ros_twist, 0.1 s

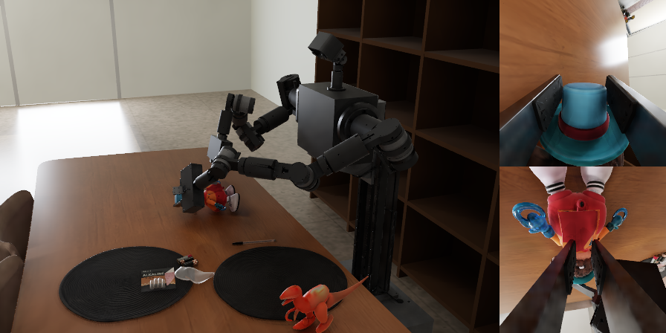R 458 -76 128, 27 12 -96, 3 99 13, 16. L 596 -77 74, 32 -75 -58, -13 -64 76, 46. Camera 946 1679 845, -32 -88 -34, -94 34 0

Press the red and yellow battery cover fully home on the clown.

right_twist: {linear: {x: 0.006, y: 0.006, z: -0.022}, angular: {x: 0.00, y: 0.00, z: 0.00}}
right_gripper: {position: 0.014}
left_twist: {linear: {x: 0.000, y: 0.000, z: 0.000}, angular: {x: 0.00, y: 0.00, z: 0.00}}
left_gripper: {position: 0.037}
